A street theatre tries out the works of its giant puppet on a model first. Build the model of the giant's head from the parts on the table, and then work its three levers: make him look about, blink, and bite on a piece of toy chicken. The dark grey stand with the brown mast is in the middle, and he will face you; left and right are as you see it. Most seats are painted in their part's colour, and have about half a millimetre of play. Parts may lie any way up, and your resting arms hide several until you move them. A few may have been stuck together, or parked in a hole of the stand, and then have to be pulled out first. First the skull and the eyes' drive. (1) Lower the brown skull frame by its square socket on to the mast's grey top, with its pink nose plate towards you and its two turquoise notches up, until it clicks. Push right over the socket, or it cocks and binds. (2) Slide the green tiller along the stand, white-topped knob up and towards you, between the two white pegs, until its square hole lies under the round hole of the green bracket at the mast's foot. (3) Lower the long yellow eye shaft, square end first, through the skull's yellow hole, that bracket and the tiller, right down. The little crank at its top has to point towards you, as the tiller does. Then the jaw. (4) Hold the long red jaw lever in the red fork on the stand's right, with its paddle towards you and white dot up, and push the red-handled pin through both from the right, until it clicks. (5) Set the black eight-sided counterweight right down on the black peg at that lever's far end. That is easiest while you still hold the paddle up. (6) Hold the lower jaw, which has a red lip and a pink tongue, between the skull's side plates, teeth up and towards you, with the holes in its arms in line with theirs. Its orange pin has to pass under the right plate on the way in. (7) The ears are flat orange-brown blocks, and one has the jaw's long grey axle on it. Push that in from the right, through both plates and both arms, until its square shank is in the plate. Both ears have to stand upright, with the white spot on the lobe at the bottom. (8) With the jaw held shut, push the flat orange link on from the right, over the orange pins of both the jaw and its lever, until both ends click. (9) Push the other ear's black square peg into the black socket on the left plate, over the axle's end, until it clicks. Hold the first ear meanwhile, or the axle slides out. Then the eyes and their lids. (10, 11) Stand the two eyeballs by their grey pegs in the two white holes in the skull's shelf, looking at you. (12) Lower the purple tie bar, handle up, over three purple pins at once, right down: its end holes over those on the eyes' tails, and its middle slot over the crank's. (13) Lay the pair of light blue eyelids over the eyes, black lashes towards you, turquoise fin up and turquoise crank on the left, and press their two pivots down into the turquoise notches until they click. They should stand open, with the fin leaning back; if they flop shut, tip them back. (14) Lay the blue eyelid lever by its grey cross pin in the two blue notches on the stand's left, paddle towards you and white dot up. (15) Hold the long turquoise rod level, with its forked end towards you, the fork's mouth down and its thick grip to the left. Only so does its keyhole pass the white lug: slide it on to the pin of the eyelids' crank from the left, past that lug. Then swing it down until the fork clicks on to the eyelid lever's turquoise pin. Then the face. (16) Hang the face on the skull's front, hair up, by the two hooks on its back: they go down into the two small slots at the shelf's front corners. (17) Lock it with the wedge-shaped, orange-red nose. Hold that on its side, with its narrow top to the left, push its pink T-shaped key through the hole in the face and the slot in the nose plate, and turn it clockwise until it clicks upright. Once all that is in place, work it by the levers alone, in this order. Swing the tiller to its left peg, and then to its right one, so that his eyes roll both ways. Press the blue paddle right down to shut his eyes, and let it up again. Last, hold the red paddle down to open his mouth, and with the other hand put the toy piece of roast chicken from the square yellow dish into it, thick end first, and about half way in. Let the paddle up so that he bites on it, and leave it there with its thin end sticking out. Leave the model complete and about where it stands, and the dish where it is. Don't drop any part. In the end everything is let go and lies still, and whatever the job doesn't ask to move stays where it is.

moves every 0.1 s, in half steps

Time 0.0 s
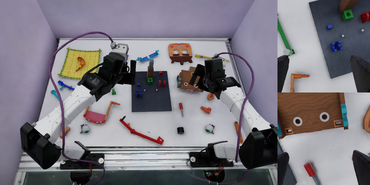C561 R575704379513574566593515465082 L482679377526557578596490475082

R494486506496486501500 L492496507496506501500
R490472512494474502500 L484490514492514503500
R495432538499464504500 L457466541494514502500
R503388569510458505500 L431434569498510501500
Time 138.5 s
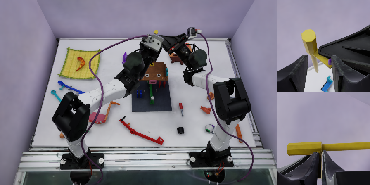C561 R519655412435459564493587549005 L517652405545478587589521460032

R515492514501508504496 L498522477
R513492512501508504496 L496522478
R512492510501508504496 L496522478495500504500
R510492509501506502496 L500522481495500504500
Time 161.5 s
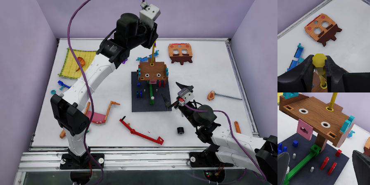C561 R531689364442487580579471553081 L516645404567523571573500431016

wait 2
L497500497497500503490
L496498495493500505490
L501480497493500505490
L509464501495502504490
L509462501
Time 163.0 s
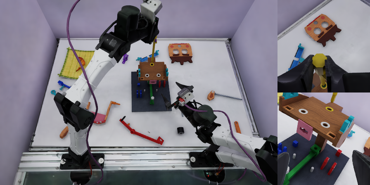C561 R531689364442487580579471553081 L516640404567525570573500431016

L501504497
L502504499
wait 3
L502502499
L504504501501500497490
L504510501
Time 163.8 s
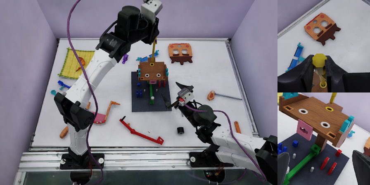C561 R531689364442487580579471553081 L516641404567526570572500431016

L503514501
L500520500
L497514499
L497502497505498496490
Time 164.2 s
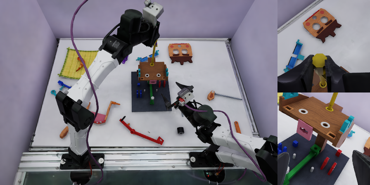C561 R531689364442487580579471553081 L517647405566529569572500431016

L495494491507500495490
L492488490508500493490
L492486488508500493490
L492484488508500493490
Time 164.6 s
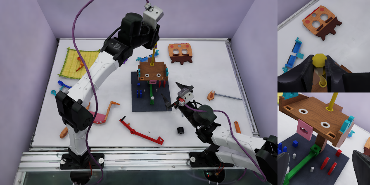C561 R531689364442487580579471553081 L518650405566529569572500431016

L492486488507500495490
L492486490505500496490
L492482490505500496490
L492480490505500496490
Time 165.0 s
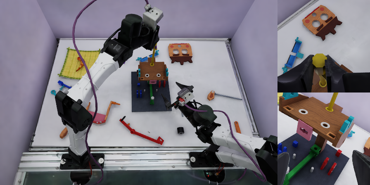C561 R531689364442487580579471553081 L517651405566529569572500431016

L492480488505500496490
L492480488505500496490
L492480490505500496490
L495482491
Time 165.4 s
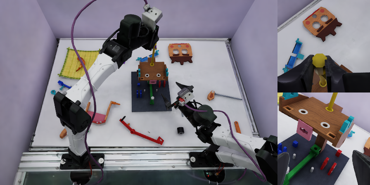C561 R531689364442487580579471553081 L517649404566527570572500431016

L496488495
hold
L501510504
L503512503
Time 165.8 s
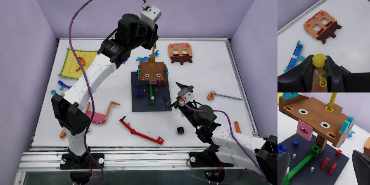C561 R531689364442487580579471553081 L516647403567525570572500431016

L503512503
L503510503
L503510503
L503510503
L503510503
L503510503
L503510503
L503510503
L501510504
L503508503
L501506502
hold
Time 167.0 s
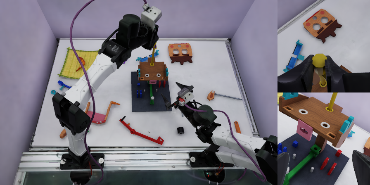C561 R531689364442487580579471553081 L517649404567526570572500431016

hold
L497504499
L497510499
L497510499
hold
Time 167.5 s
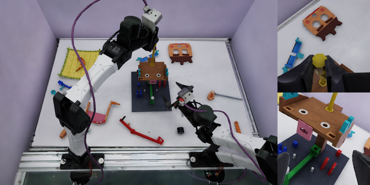C561 R531689364442487580579471553081 L517652404566528569572500431016

L497490497
L496486495
L494484496
L494484496
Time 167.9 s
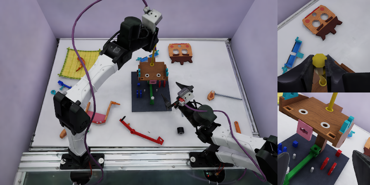C561 R531689364442487580579471553081 L517653404566528569572500431016

L494484496
L496484495
L497484497
L497484497
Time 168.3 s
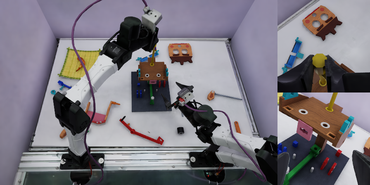C561 R531689364442487580579471553081 L517652404566528569572500431016

L497486497
L497490499
L497492499
hold
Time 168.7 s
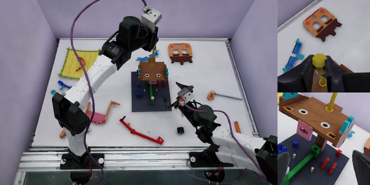C561 R531689364442487580579471553081 L517651404567527570572500431016

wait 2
L501504502501500497490
L501508504
L501514504
L503520503
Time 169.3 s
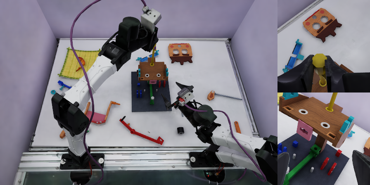C561 R531689364442487580579471553081 L516651403567526570572500431016

L505524502
L505528502
L506530504
L504532505
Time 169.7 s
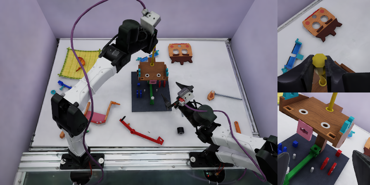C561 R531689364442487580579471553081 L516653403567525570572500431016

L504530505
L504530505
L503528503
L503528503
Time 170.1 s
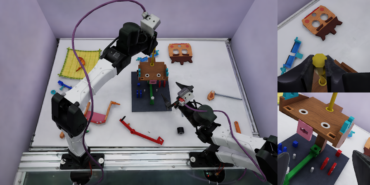C561 R531689364442487580579471553081 L516656403567525570572500431016

L503528503
L503528503
L503530503
L503530503
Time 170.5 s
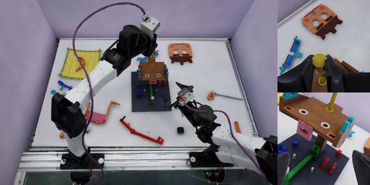C561 R531689364442487580579471553081 L516659403567525570572500431016

L505532502
L503530503
L503530503
L503530503
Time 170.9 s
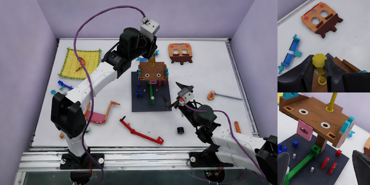C561 R531689364442487580579471553081 L516662403567525570572500431016

L503530501
L503530501
L503530501502500499490
L503528501
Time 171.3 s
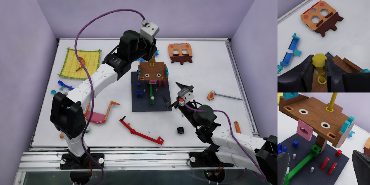C561 R531689364442487580579471553081 L516665403567525570572500431016

L503530503
L501526504
L503526503
L501526504
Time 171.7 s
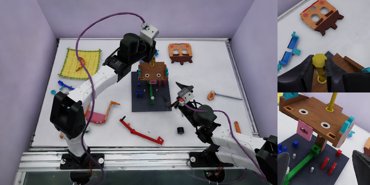C561 R531689364442487580579471553081 L516668403567525570572500431016

L501528504
L501528504
L503528503
L503526503
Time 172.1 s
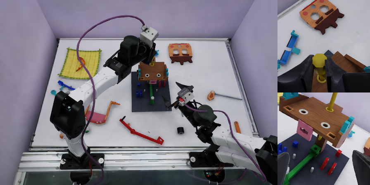C561 R531689364442487580579471553081 L516671403567525570572500431016

L501528504
L501530504
L501530502
L501524502
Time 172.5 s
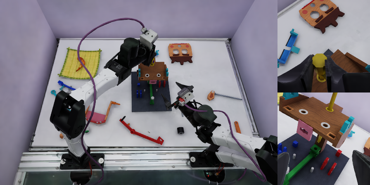C561 R531689364442487580579471553081 L516673403567524570572500431016

L501526502498500501490
L501526502
L501532502
L500532500
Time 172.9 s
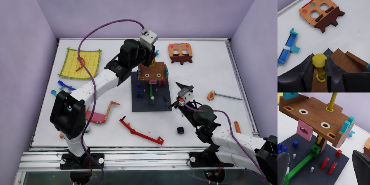C561 R531689364442487580579471553081 L516675403567524570573500431016

L500530500
L502524499
L502522499
L502520499
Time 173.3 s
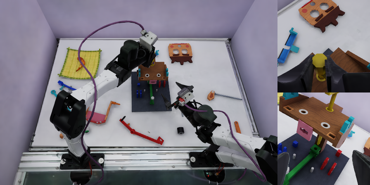C561 R531689364442487580579471553081 L516676403567524570573500431016

L501520502
L501518502
L501516502
L502516499
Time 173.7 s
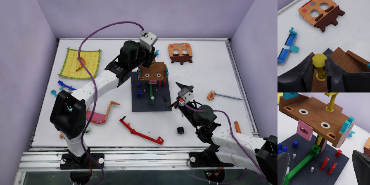C561 R531689364442487580579471553081 L516676403567524570573500431016

L502514499
L502514499
L501512502
L501512502
L501510502
L503510501
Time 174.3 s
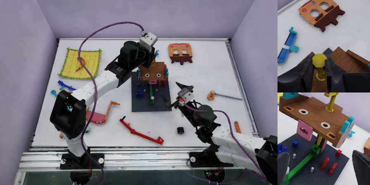C561 R531689364442487580579471553081 L516677403567524570573500431016

L503510501
L500508500
hold
hold
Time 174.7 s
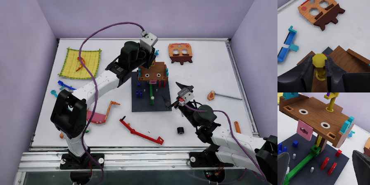C561 R531689364442487580579471553081 L516678403567525570572500431016

hold
L502504499
L501508502501500497490
L501514502
L501518502
L503512501
L503512501
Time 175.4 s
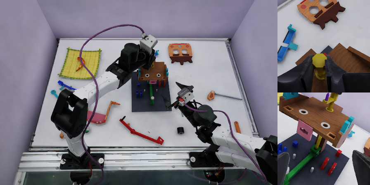C561 R531689364442487580579471553081 L516680403567525570572500431016

L501512502500498500490
L501510502
L501512502
L499514503
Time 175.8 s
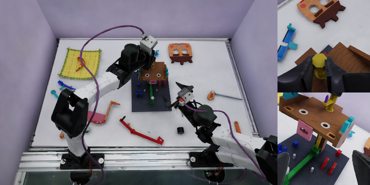C561 R531689364442487580579471553081 L516682404567525570572500431016

L499514503
L499520503
L499526503
L499526503
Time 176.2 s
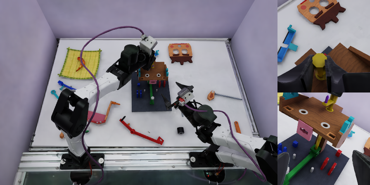C561 R531689364442487580579471553081 L516682404567523570572500431016

L500500500500500500490
hold
L500492500
L500490500
L500496500
L500500500
L501506502
L501512502498498501490
L501516502
L501520502
L501518502
L501518502
L501518502
L501518502
L501518502
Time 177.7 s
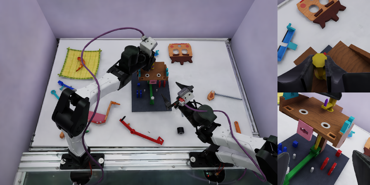C561 R531689364442487580579471553081 L517684404567524570572500431016

L501516502
L501512502
L500500500
L500500500
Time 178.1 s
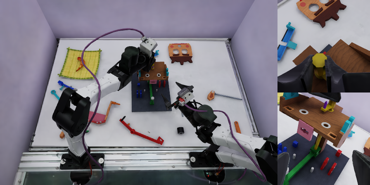C561 R531689364442487580579471553081 L517685404567524570572500431016

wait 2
L500500500500500500514
L500500500500500500505
hold
L500494500502500499495
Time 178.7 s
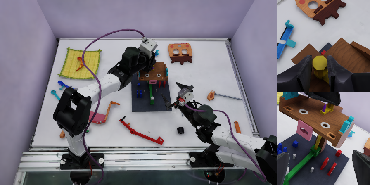C561 R531689364442487580579471553081 L517687404567525570572499431021

L499488498
L499486498
L499486498
L499486498
L499486498
L499486498
L499486498
L499488498
L499488498
L498488501
L500488500
L501492502
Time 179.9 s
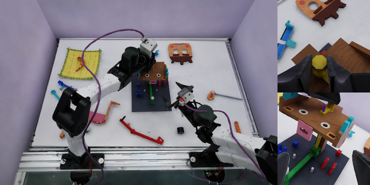C561 R531689364442487580579471553081 L517686404567525570572499431020

L501494502
hold
hold
hold
L501498502500500500518
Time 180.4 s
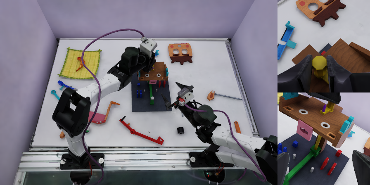C561 R531689364442487580579471553081 L517685404567524570572499431022

L501498502500500500518
L501498502500500500514
hold
hold
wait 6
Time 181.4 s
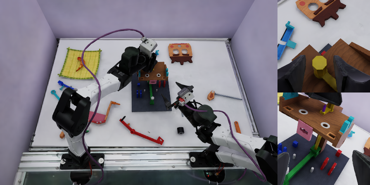C561 R531689364442487580579471553081 L517685404567524570572499431038

R500538506479500488460 L489492487496500501500
R500576513457500479460 L475484473495500504500
R508590516442504474463 L462466454486498497500
R516590515438506475491 L454452442481494490500
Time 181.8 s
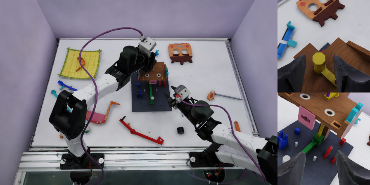C561 R531695366442503581578472557037 L515680401567524570572499431038

R530600500429508473494 L433474443459482474500
R541614483420510471500 L420512448436472464500
R559612462407514472500 L403548454415460454500
R575606443396520471500 L393562458405452447500
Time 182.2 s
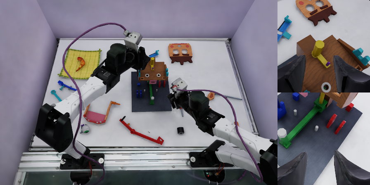C561 R536705366449536578578482560034 L504670394563524574577473443038

R591584421391528475500 L395560451404448439500
R596566402388532479500 L400546447406444434500
R588554401388536483500 L405542447410440428500
R580546410388540485500 L412544449414438425500
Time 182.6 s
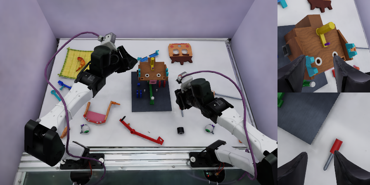C561 R548709359464571560586500551034 L489669387554532578571433478038

R560558449386544486500 L421558452417434423500
R546566481389548487500 L426568454419430423500
R534578507396548488500 L440592451424432425500
R531580514406546491500 L448610451430430429500
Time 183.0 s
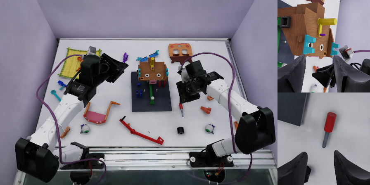C561 R554719363481595524595512528034 L481673379545539580543412519038

R525560506427538497500 L458634447435436438500
R521540499444530499500 L467642448442440444500
R513516483464520500500 L478624457453452457500
R506500476477512502500 L484600467465462468500
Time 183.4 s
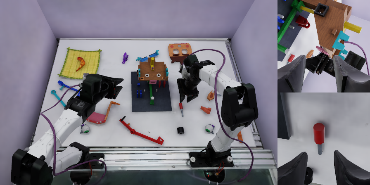C561 R557727367484599504598515512034 L477690370536550578513414549038

R503494473485508501500 L487560488480472480500
R504492475487506500500 L487540498488480490500
R505494479489506500500 L490530501492486496500
R505494479489506500500 L490530501494490500500
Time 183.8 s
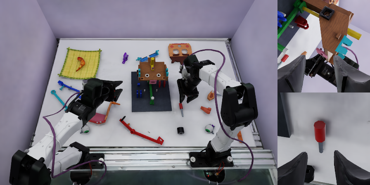C561 R557727366484599502598515511034 L476692369534551579503415553038

R505494483492506501500 L491532499492494501500
R502494489494504500500 L491534499492494503500
R502496495 L493532498492496503500
L494526500494496502500
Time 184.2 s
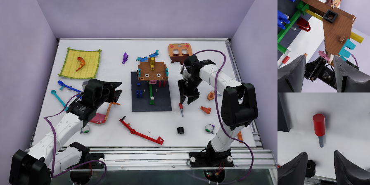C561 R557726364484599498598516508034 L475695369532552579501416555038

L498516501
L498508501
hold
hold
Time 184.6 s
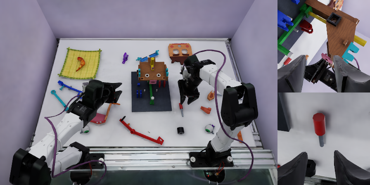C561 R557726363484599498598516508034 L475696369531553578501417556038

hold
R496514506503502501500
R491530510504504501500
R489542506
R492552501500502500500
R495550491
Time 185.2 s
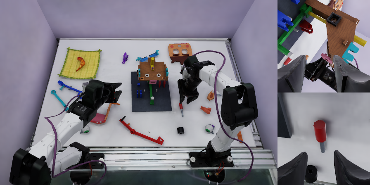C561 R556728365484599501598516506034 L475696369531553578501417556038

R495548491
R494544489
R494544489
R494542489
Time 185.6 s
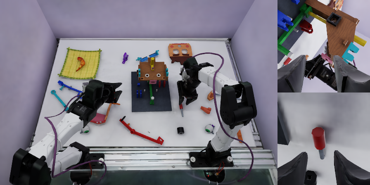C561 R556731365484599501598516505034 L475696369531553578501417556038

R495542487
R495542485493498498500
R493542481493498498500
R494538483493498498500
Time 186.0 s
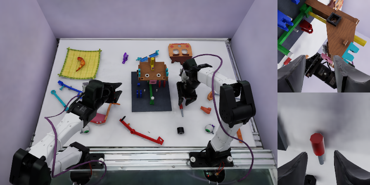C561 R556734365484599500599516505034 L475696369531553578501417556038

R494532483493498498500
R494526483
R494524483
R495524485
